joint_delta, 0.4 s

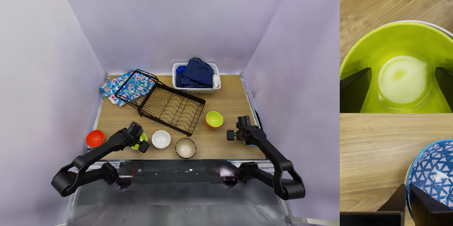R joints -54 64 33 -40 19 8, 224 -411 61, 33 -30 -89, -16 -95 27, 2. L joints 21 67 34 -33 -5 -2, 210 236 51, 37 -17 -91, -55 -83 -7, 71. Camera -122 50 957, 50 -1 -87, -1 -100 1

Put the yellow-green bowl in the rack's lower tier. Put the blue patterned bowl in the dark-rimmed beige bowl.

R503487535451501502498 L500486533453500500515
